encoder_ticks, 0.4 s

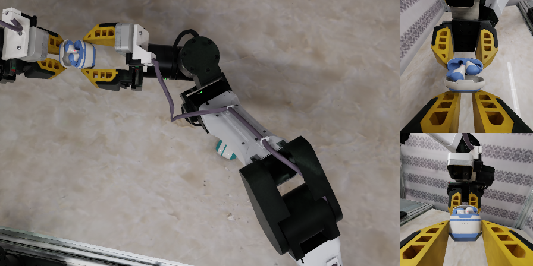R joints 40 149 105 62 -60 7, 378 201 195, -18 97 17, 97 15 18, 44. L joints 13 106 85 -68 56 98, 371 247 181, 20 -79 -57, -98 -15 -13, 13. Camera 154 -24 769, 23 4 -97, 19 -98 0
2508,3740,3247,2759,1371,2124,44,2192,3255,3020,1275,2687,3165,13

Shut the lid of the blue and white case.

2512,3741,3247,2759,1370,2126,0,2191,3224,3056,1244,2660,3149,14
